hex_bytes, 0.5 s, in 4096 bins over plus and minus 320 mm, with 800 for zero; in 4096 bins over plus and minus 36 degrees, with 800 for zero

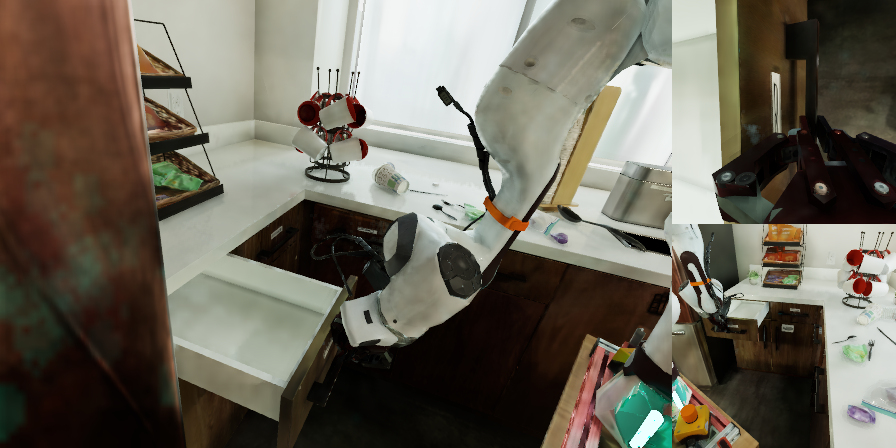R 77 499 470, -30 88 38, 86 42 -30, 14. Camera 389, 5 42 91, 99 -12 0

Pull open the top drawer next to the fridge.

7FF7E37C97CB7E67EAA85
